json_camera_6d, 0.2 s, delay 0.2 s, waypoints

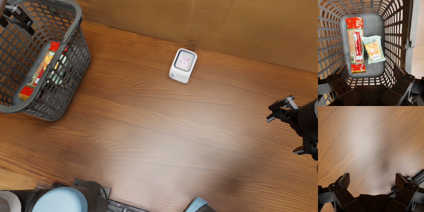R 309 70 502, -1 36 93, 54 79 -30, 85. L -416 -228 596, -1 34 94, 93 34 -12, 85. Camera 820, 0 -34 -94
{"right": {"position": [0.309, 0.070, 0.502], "rotation": [0.841, -0.499, 0.208, 0.541, 0.786, -0.299], "gripper": 0.085}, "left": {"position": [-0.416, -0.228, 0.596], "rotation": [0.356, -0.876, 0.324, 0.934, 0.337, -0.116], "gripper": 0.085}}

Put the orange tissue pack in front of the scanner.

{"right": {"position": [0.309, 0.070, 0.502], "rotation": [0.841, -0.499, 0.208, 0.541, 0.786, -0.299], "gripper": 0.085}, "left": {"position": [-0.441, -0.243, 0.602], "rotation": [0.299, -0.895, 0.330, 0.954, 0.279, -0.106], "gripper": 0.085}}
